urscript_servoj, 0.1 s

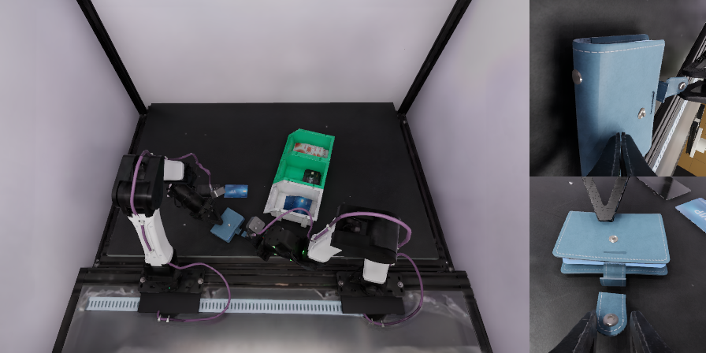R joints 74 104 26 46 11 7, 144 65 39, 42 75 -51, 87 -49 0, 20. L joints -2 112 52 -60 45 38, 195 177 31, -37 -70 -61, -28 -54 79, 0. Camera -182 -3 965, 51 3 -86, 2 -100 -2
servoj([1.2856, 1.8091, 0.4505, 0.8082, 0.1889, 0.1161]) # right
rq_move(197) # right
servoj([-0.0323, 1.9535, 0.9140, -1.0477, 0.7857, 0.6623]) # left
rq_move(255) # left

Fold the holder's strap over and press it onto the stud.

servoj([1.2903, 1.8104, 0.4466, 0.8203, 0.2035, 0.1229]) # right
rq_move(201) # right
servoj([-0.0364, 1.9513, 0.9112, -1.0176, 0.7474, 0.6544]) # left
